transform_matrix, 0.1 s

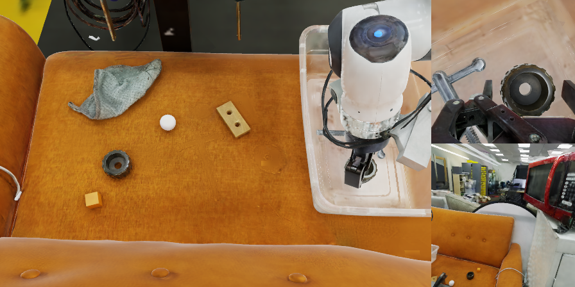R 494 410 31, 13 29 -95, 86 -51 -4, 80. Camera 769 104 675, -45 0 -89, 0 100 0
matrix: 0.493 0.861 0.126 0.494 0.811 -0.507 0.292 0.410 0.315 -0.042 -0.948 0.031; gripper: 0.080

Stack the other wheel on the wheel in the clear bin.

matrix: 0.492 0.861 0.128 0.494 0.811 -0.507 0.292 0.410 0.316 -0.040 -0.948 0.033
